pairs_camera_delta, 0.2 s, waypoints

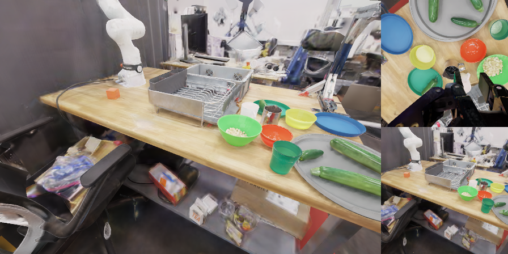R 406 -281 350, 3 77 63, -88 32 -35, 28. Camera 390, 1 -84 -54

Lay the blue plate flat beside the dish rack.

position x=+18 y=+20 z=+36 rotation rx=+0.6 ry=+0.7 rz=-2.9 grip=-2
